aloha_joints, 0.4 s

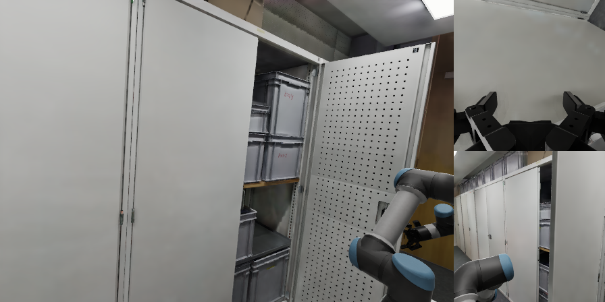R joints -279 -47 76 -68 -51 -62, 197 -587 102, 71 50 -50, -41 -28 -87, 85. Camera -177 979 644, 80 -59 -9, -59 -81 9
[-4.872, -0.824, 1.325, -1.194, -0.897, -1.091, 1.00]

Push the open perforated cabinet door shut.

[-4.866, -0.879, 1.416, -1.228, -0.900, -1.094, 1.00]
